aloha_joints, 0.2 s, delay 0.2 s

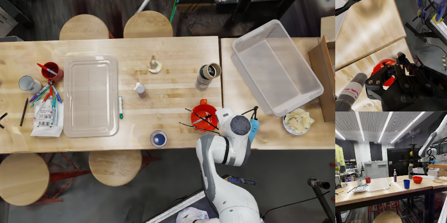R joints -5 -14 -43 -144 -12 134 -74, 295 -334 150, -1 -1 -100, -57 82 0, 22. Camera 349 -83 1401, 12 -7 -99, -50 -86 0
[-0.091, -0.236, -0.753, -2.521, -0.213, 2.343, -1.295, 0.25]

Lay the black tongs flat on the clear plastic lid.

[-0.042, -0.182, -0.631, -2.524, -0.137, 2.379, -0.893, 0.00]
